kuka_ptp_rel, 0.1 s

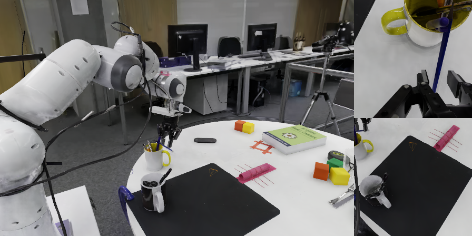R joints 23 56 15 -69 -10 103 10, 545 358 62, -33 -18 -93, -46 89 0, 35. Camera 123 -586 615, 42 82 -37, 88 -47 -3

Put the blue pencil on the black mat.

PTP_REL {A1 0.03, A2 0.05, A3 -0.03, A4 0.08, A5 0.02, A6 -0.03, A7 -0.01}
GRIP(34.0)
